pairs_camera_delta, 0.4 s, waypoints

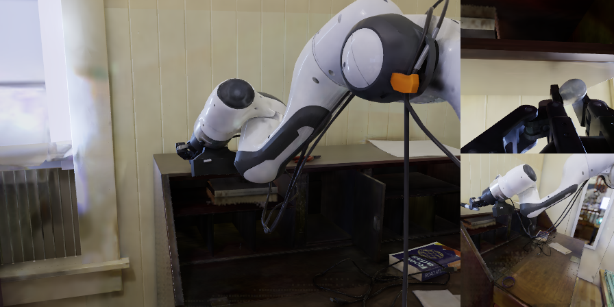R -91 13 1117, -30 37 88, -93 6 -35, 17. Camera 394, 0 -98 -20

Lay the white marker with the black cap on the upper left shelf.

position x=+20 y=+5 z=-49 rotation rx=-0.3 ry=+0.7 rz=-0.3 grip=-17
